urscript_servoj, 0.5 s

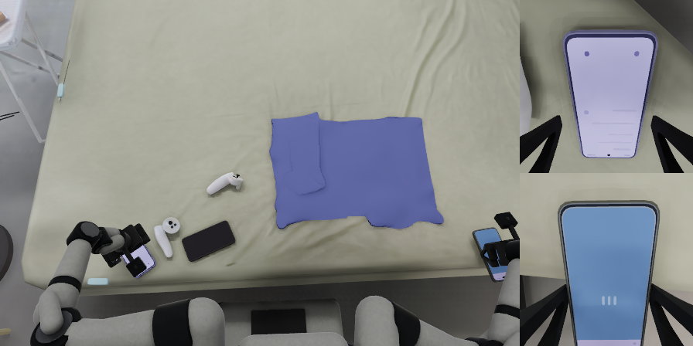R joints 26 71 43 -89 1 51 -76, 265 -657 47, 16 2 -99, 13 -99 0, 77. L joints -30 84 -44 -89 -50 -48 -36, 328 453 34, 1 0 -100, -58 82 -1, 89. Camera 46 46 1167, 42 0 -91, -4 -100 -2
servoj([0.4529, 1.2360, 0.7457, -1.5487, 0.0103, 0.8889, -1.3245]) # right
rq_move(37) # right
servoj([-0.5158, 1.4622, -0.7760, -1.5583, -0.8781, -0.8450, -0.6277]) # left
rq_move(4) # left

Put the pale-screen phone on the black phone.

rq_move(81) # right
servoj([-0.4893, 1.4319, -0.7579, -1.5195, -0.9178, -0.8494, -0.6029]) # left
rq_move(1) # left
